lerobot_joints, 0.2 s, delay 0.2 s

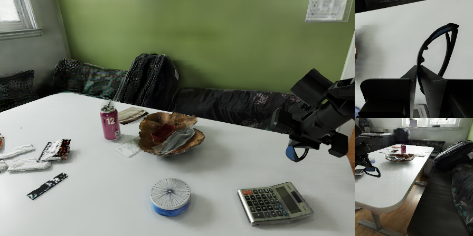R joints 8 98 60 -22 18 65, 405 5 97, 51 -24 -83, -79 -52 -33, 4. Camera 206 588 437, 70 -57 -43, -64 -77 -2
{"j1.pos": 8.3, "j2.pos": 98.3, "j3.pos": 59.6, "j4.pos": -21.6, "j5.pos": 18.5, "j6.pos": 64.8, "grip.pos": 5}

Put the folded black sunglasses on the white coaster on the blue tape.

{"j1.pos": 19.0, "j2.pos": 103.7, "j3.pos": 70.8, "j4.pos": -24.4, "j5.pos": 13.0, "j6.pos": 55.1, "grip.pos": 0}
